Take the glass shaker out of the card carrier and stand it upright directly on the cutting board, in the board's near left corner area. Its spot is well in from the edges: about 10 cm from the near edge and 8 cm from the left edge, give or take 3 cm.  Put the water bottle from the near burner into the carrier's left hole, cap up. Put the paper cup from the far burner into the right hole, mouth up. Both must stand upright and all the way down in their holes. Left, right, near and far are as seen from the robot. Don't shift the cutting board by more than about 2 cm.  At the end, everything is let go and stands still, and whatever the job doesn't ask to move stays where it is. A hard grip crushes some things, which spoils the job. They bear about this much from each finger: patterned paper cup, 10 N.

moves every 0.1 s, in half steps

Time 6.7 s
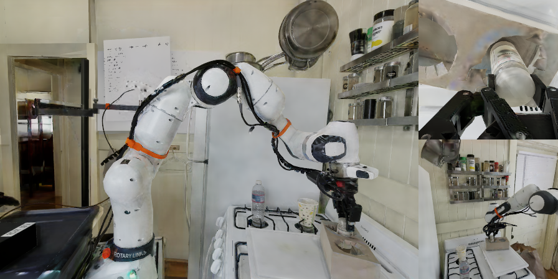C504 R618581417513599498512500599044e499474404

R493498499499500498460
R493498499500500500460
R495498498500500500460
R496498500
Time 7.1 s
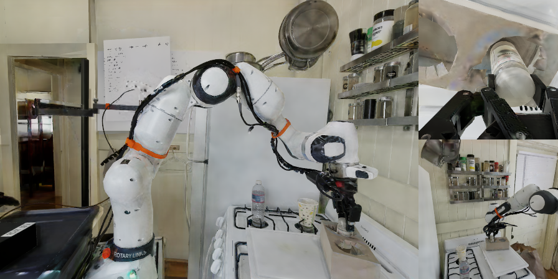C504 R618581417514599498511500599044e498474404

R496498500
R496498500
R496498500
hold
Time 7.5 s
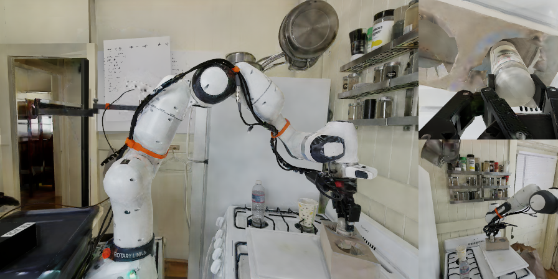C504 R617581417514599498511500599044e498474404

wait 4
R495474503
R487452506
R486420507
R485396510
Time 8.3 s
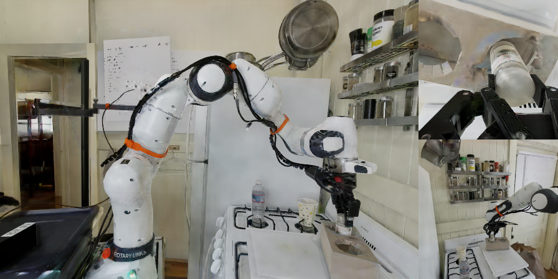C504 R616576416514599498512500599044e495472403

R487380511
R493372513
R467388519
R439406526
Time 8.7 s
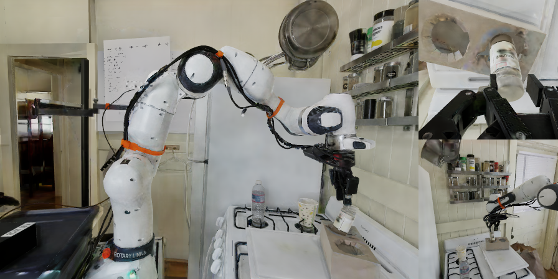C504 R614560416514599498512501599040e488467403

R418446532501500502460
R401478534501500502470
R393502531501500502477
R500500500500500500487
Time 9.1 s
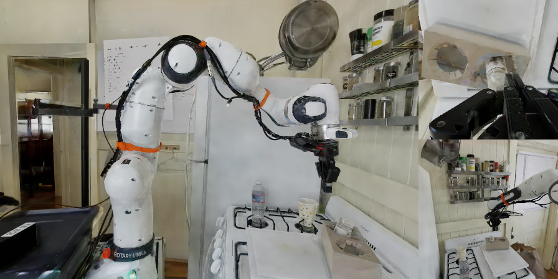C504 R600553420512599498512501599002e477462402

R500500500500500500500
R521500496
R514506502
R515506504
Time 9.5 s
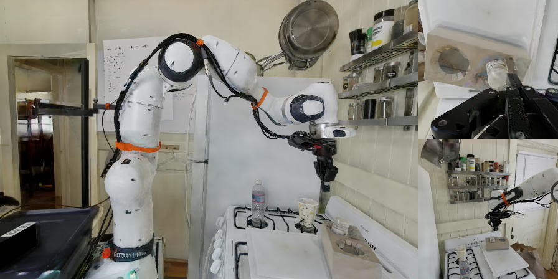C504 R600552420513599498513501599000e475461402

R515506504
R515506504
R531522500500498500540
R547536495500498500540
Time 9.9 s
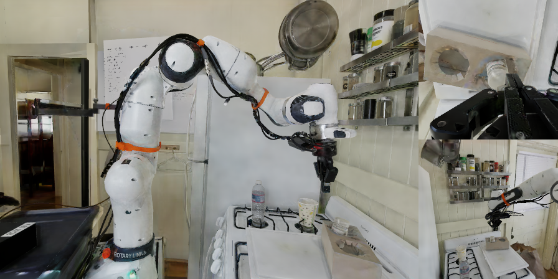C504 R600552420512599498513501599002e476461402

R560546490501498497540
R566546489501498497540
R562542489501498497540
R552528492501496497540
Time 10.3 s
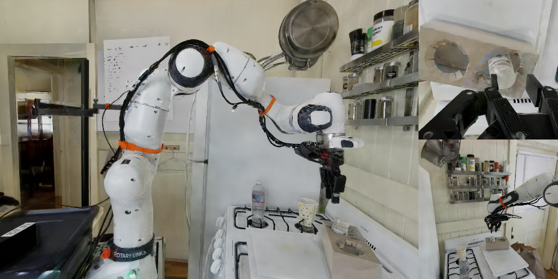C504 R606560418512599498514501599042e483464403

R547520495501496497540
R541514497501496497540
R538510496500494496531
R537512497500494496522
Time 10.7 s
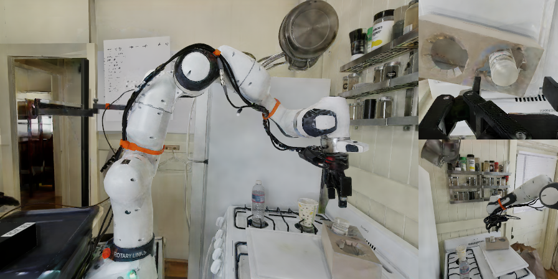C504 R609563417512599498515501599078e486466403

R536512496501494497513
R535512494501494497500
R535512494501494497500
R530510496501494497500
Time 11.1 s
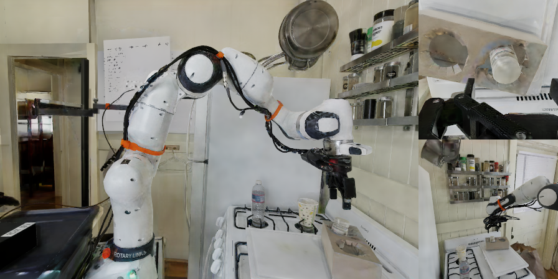C504 R611564417512599498515501599086e488467403

R526506498501494497500
R522502500501494497500
R521500501500494496500
R518498500501494497500
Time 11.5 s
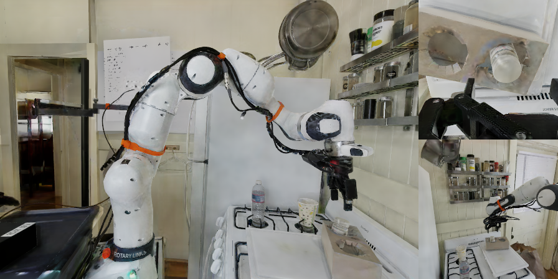C504 R612565417512599498515501599086e489468403

R518500500501494497500
R515500499
R511502499
R507502501
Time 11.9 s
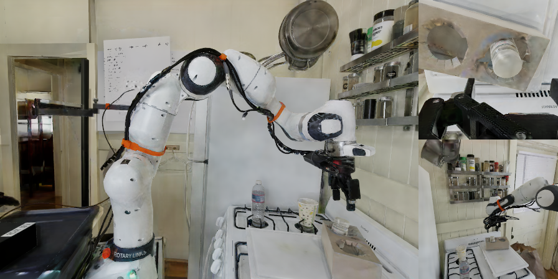C504 R614565416513599498512501599086e490468403

hold
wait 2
R497498504
R496500502
R496500502
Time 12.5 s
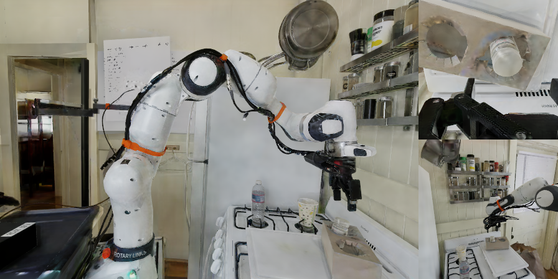C504 R615565416513599498512501599086e491469403

R496500502
hold
hold
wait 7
R495524498
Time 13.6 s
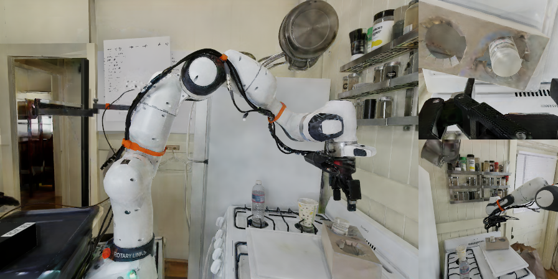C504 R614565417513599498512500599086e491469403

R493546499
R495550498
R497552499
R502548499
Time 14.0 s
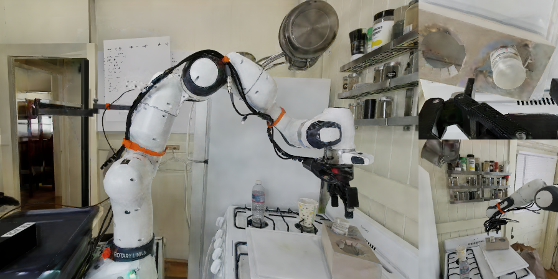C504 R613572416513599498512500599086e492469403

R502542499
R504536500
R504526500
R506522499
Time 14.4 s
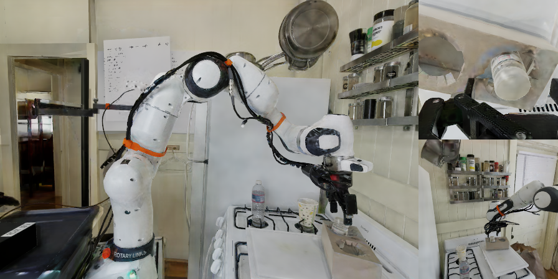C504 R613576416513599498512500599086e493470403

R506520499
R506522499
R504524500
R504524500
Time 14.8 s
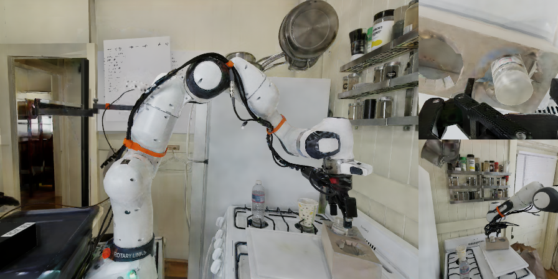C504 R613579416513599499512500599086e494471403

R504520500499500498460
R507512501499500498460
R507508501499500498460
R507504501499500498460
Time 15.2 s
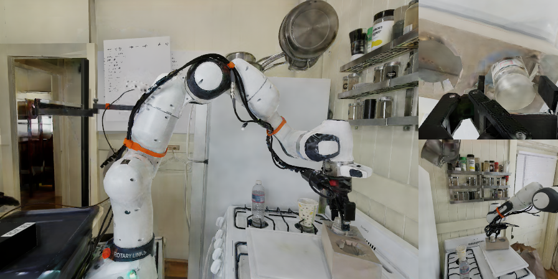C504 R613580416513599499512500599060e494471403

R506504499499500498460
R506504499499500498460
R504504500499500498460
R504504500499500498460
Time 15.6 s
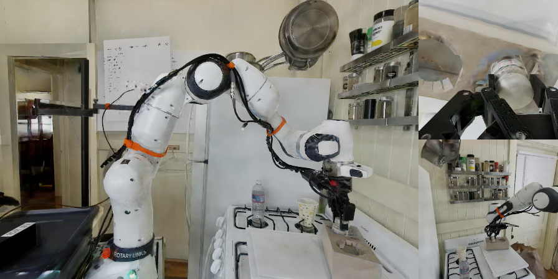C504 R613580416513599499512500599044e494471403

R504504500499500498460
R503504501500500500460
R502504499
R502504499
R502504499
R500504500
R500504500
R500504500
R500504500
R500504500
R500504500
R500504500
R500504500
R500504500
R508480503
R513456504
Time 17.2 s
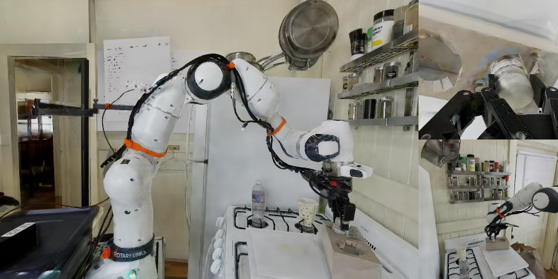C504 R614580416514599499512500599044e494471403

R517424507
R515394508
R506368508
R495354507
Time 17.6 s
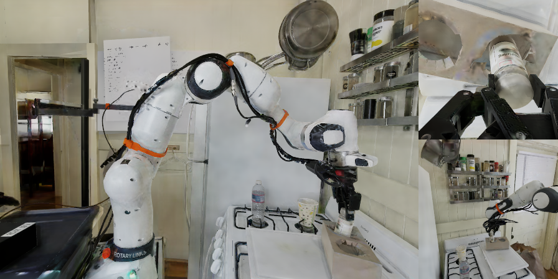C504 R617570417514599499512500599044e493470403

R457362513
R422376519
R394414524
R376446529
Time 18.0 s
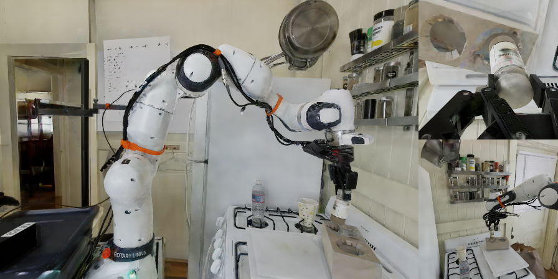C504 R614556418515599498512500599044e487467403

R365472530
R386482521
R387484521
R389482520501506497490
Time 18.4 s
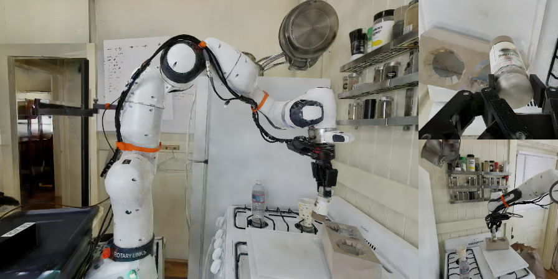C504 R598556421512599499510500600044e475461402

R384482522500506496490
R401480521500506496490
R396484521500506496490
R394488520500506496490
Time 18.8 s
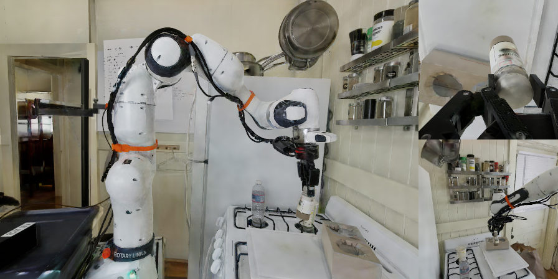C504 R586557424512599499510500599044e465458402

R387494521500506496490
R403490517500504496490
R411508515500504496490
R418524514500506496490
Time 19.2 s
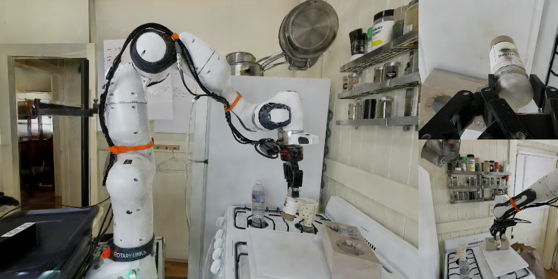C504 R575560426512599499510500600044e456457401

R416542515500506496490
R433532513500506496490
R447536511500506496490
R462536508500506496490
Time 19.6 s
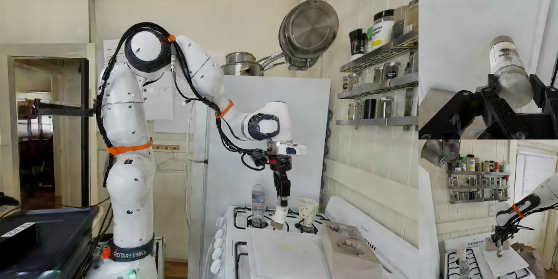C504 R567568428512599499510500599044e453456401

R470536506500504496490
R476530505
R483526506
R488520508
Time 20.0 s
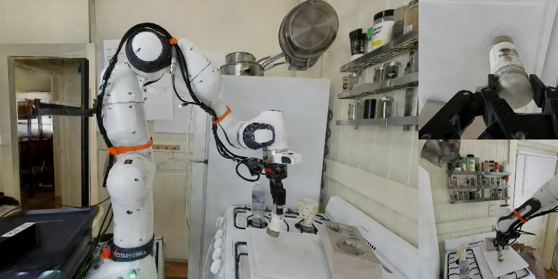C504 R564575428512599499510500599044e454456401

R491516509
R493508508
R495504507
R495504507498504496490
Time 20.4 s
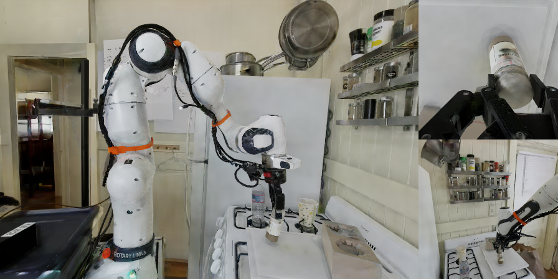C504 R564579428512599499510499599044e456457401

R496504506498504496490
R496504506
R496502506
R496500506
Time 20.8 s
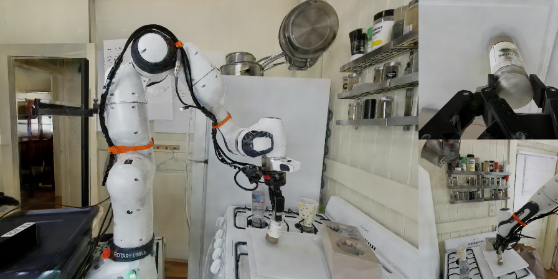C504 R564581428513599500510499599044e457457401

R494498505
R494498505
R494498505
R494498505
R494498505
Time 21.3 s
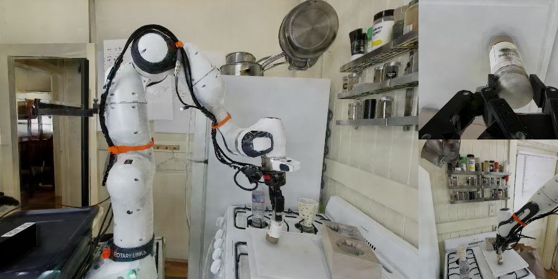C504 R564581428513599499511499599044e457457402

R494498505
R493498504
R494498501
R494498501
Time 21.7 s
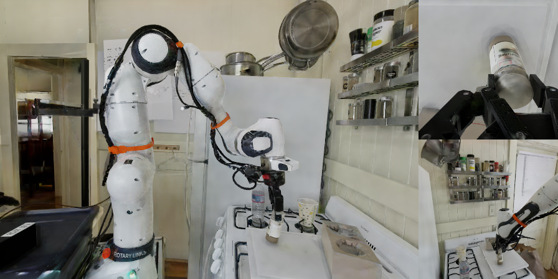C504 R564581429514599498512500599044e457457402

R493498499
R495498498
R495498498
R496498497
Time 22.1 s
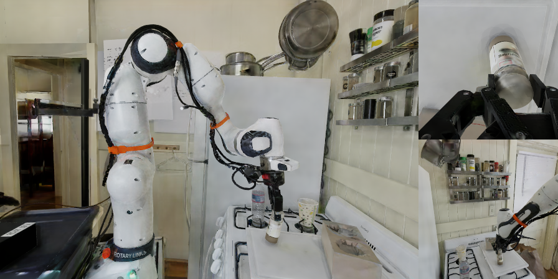C504 R563581429514599498512500599044e456457402

R497498499
hold
hold
R499498498501500502517
R499498498501500502517
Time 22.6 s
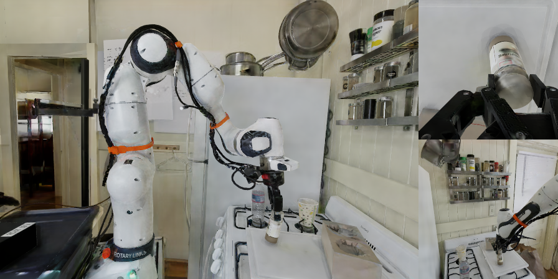C504 R563581429514599498512500599046e456457402

R499498498501500502517
R500498500500500500512
R503496501
R503494501
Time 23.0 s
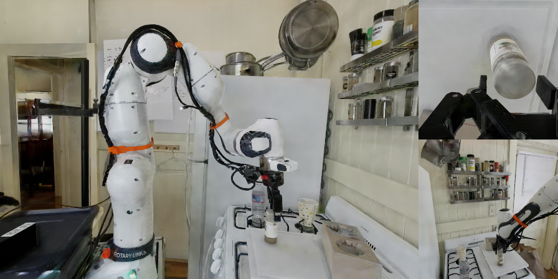C504 R563581429514599498512500599060e456457402

R503494501
R503496501
hold
hold
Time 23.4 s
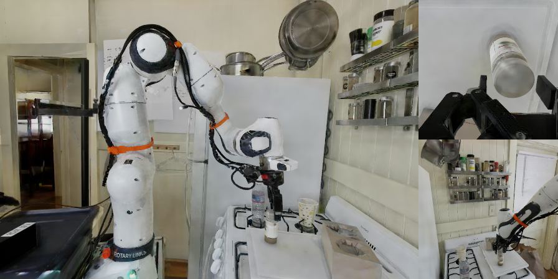C504 R563581429514599498512500599060e455457401

hold
hold
R502474499500494496526
R503448501502488490526
R514426515504476480524
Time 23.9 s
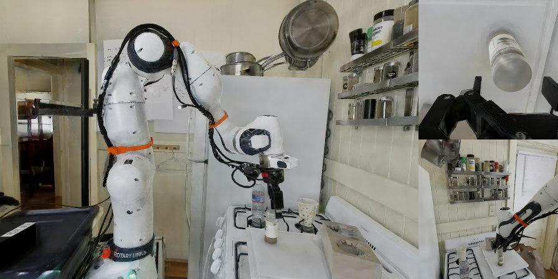C504 R564577429517599499510500600076e454456401

R523416529504466473514
R535444547506464472506
R547478562507464474500
R555510569506466477500
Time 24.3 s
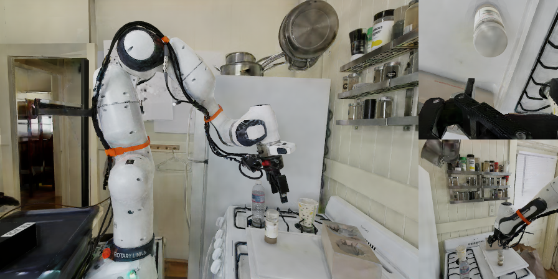C504 R569567436529595504494497600086e449456400

R563530572506468477500
R570538572504470478500
R575542574504470478500
R564534557503476483500
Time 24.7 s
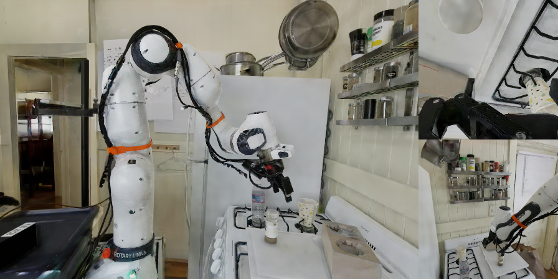C504 R576570446539592511481496598086e456457403

R566530561503476483500
R572528567502474481500
R577528578503472479500
R564528562503476483500
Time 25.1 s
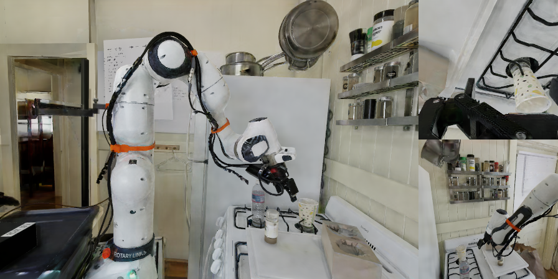C504 R583572455545588517470497595086e465458406

R565532564502476481500
R569534566504474480500
R575536574504472478500
R564534560503478483500
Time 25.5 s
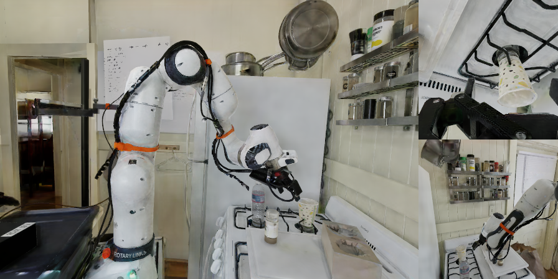C504 R590575465549584524459498591086e474462409

R568540555505484479500
R568540551507488479500
R564540553509488478500
R558540549505490479500
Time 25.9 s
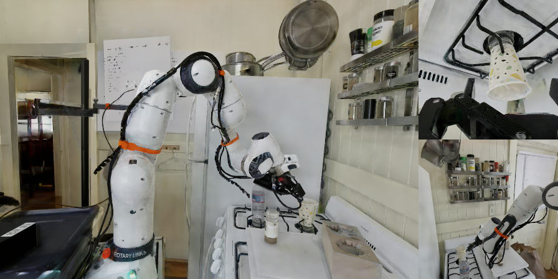C504 R597579472555578530455498589086e484466413

R550534538504492482500
R542530530504492485500
R538526523502494486500
R534522519502494486500
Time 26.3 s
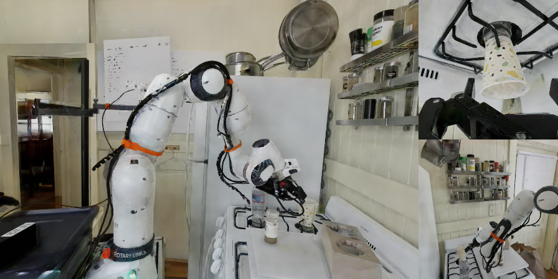C504 R601582477558574533453498588086e490470416

R531522518501494488500
R528522515501494488500
R529520513501494488500
R527520513501496488500
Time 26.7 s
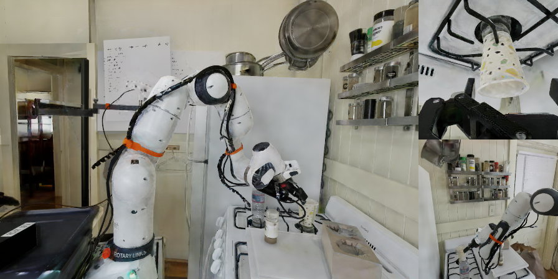C504 R604583479560572535452498588086e492472417

R524520513501496488500
R521518510500496491500
R518516504498496492500
R515514499499496494500
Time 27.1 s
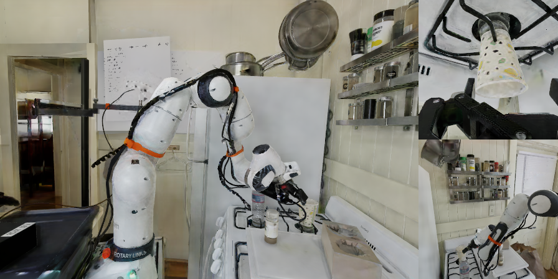C504 R605584481561571536452498588086e494474418

R514510497499496494500
R514510497499496494500
R512510496499496494500
R512512496497498495500
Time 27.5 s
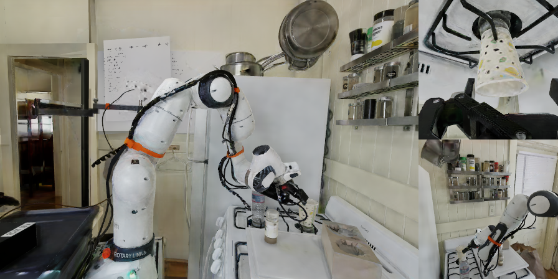C504 R605585481562570536451499587086e495475418

R509510496
R505506497
hold
R499496503
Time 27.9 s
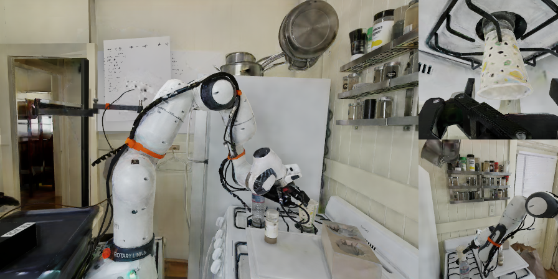C504 R607586480563569536450500587086e496476419

R497496504
R496496502
R496498500
hold
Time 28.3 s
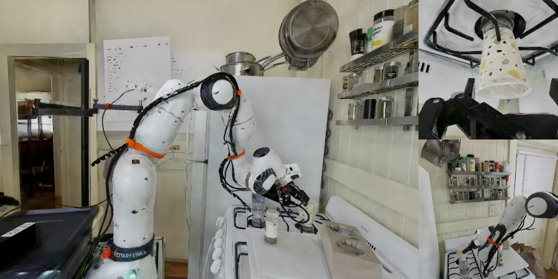C504 R607586481563569536450500587086e496476419

R498498496
R498498496
R496498497
R497498499
R497498499
R497498499
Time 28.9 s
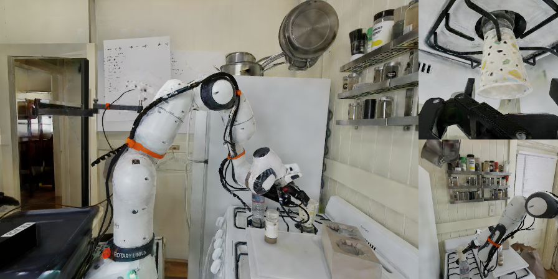C504 R607586481563569536451500587086e496476419

R497498499
R497498499
R497498499
R496500500
R495502498
